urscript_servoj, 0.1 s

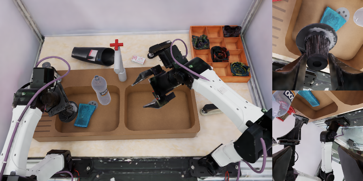R joints 36 83 79 -56 -25 95, 222 -16 247, 10 62 -78, -77 -45 -46, 86. L joints -2 58 59 -65 -6 -27, 207 298 178, 44 9 -89, 42 -90 12, 38. Camera -167 -31 964, 49 4 -87, 0 -100 -5
servoj([0.6335, 1.4543, 1.3849, -0.9733, -0.4395, 1.6658]) # right
rq_move(2) # right
servoj([-0.0407, 1.0194, 1.0328, -1.1271, -0.1093, -0.4769]) # left
rq_move(142) # left

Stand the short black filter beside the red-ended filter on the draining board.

rq_move(0) # right
servoj([0.1082, 1.0803, 1.0368, -1.1590, -0.0501, -0.2809]) # left
rq_move(255) # left
